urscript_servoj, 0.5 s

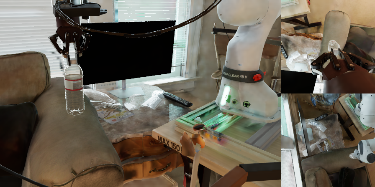R joints -9 24 62 -118 -27 126 78, 379 434 607, 0 0 -100, 17 99 0, 27. Camera -329 780 781, 68 -63 -36, -68 -73 0
servoj([-0.1603, 0.4202, 1.0735, -2.0627, -0.4683, 2.2054, 1.3570])
rq_move(177)

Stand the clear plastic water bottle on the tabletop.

servoj([-0.3681, 0.3136, 1.1915, -2.1906, -0.3901, 2.2626, 1.2512])
rq_move(254)
